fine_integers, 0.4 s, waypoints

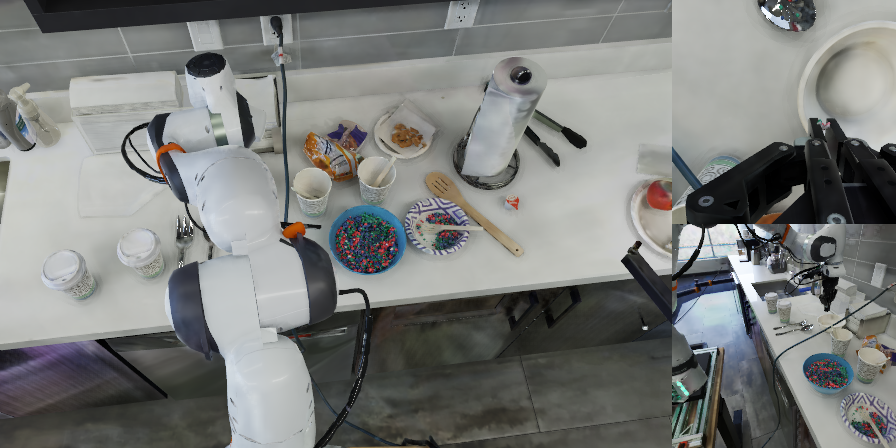R 653 141 150, 0 0 -100, 82 57 0, 9. Camera -56 -68 1268, 46 -1 -89, 0 -100 1
65293,14066,14974,14478,27864,-17,886

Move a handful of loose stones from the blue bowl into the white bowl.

70433,17465,6944,12156,28967,-36,43
